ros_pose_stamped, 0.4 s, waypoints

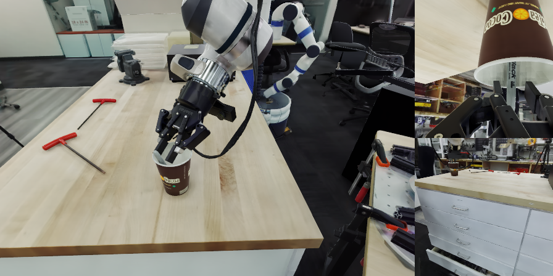R 557 373 118, 7 76 -64, -100 8 0, 34. Camera 270 623 408, 47 -68 -56, -82 -57 -1
pose: {position: {x: 0.5567, y: 0.3732, z: 0.1180}, orientation: {x: -0.614, y: 0.666, z: 0.285, w: 0.313}}
gripper: {position: 0.0338}

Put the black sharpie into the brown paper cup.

pose: {position: {x: 0.5547, y: 0.3494, z: 0.1613}, orientation: {x: -0.612, y: 0.669, z: 0.286, w: 0.311}}
gripper: {position: 0.0737}
